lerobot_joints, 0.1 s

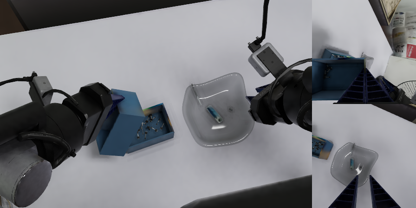R joints -9 -43 9 -134 -41 86 -79, 351 -211 140, 47 24 -85, 46 -89 0, 26. L joints -15 29 -13 -124 47 73 14, 387 54 173, 47 -56 -68, 44 -52 73, 3. Camera 142 36 872, 30 -7 -95, -21 -98 0
{"right_j1.pos": -8.9, "right_j2.pos": -42.6, "right_j3.pos": 8.7, "right_j4.pos": -133.8, "right_j5.pos": -40.6, "right_j6.pos": 86.3, "right_j7.pos": -78.9, "right_grip.pos": 25, "left_j1.pos": -15.1, "left_j2.pos": 28.8, "left_j3.pos": -12.7, "left_j4.pos": -124.3, "left_j5.pos": 47.2, "left_j6.pos": 73.3, "left_j7.pos": 14.4, "left_grip.pos": 3}

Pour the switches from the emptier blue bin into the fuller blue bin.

{"right_j1.pos": -8.9, "right_j2.pos": -42.6, "right_j3.pos": 8.7, "right_j4.pos": -133.8, "right_j5.pos": -40.6, "right_j6.pos": 86.3, "right_j7.pos": -78.9, "right_grip.pos": 25, "left_j1.pos": -20.9, "left_j2.pos": 25.6, "left_j3.pos": -10.2, "left_j4.pos": -118.5, "left_j5.pos": 52.3, "left_j6.pos": 78.6, "left_j7.pos": 11.2, "left_grip.pos": 0}
